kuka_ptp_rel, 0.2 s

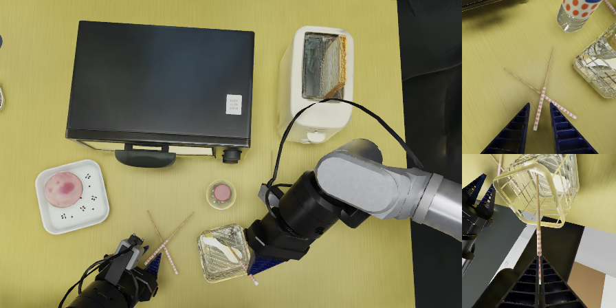R joints -75 -56 87 -96 47 -67 127, 187 -63 170, -56 47 -68, -18 -87 -46, 5. L joints -40 71 -102 -136 -22 52 -7, 206 144 48, 48 -37 -79, -47 -88 13, 31. Camera 300 3 872, 15 -4 -99, 0 -100 4

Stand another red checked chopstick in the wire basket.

R: PTP_REL {A1 0.47, A2 0.92, A3 0.25, A4 1.00, A5 0.31, A6 0.30, A7 -0.44}
R: GRIP(0.0)
L: PTP_REL {A1 0.93, A2 0.68, A3 -0.51, A4 1.12, A5 -3.15, A6 -2.13, A7 1.08}
L: GRIP(31.1)
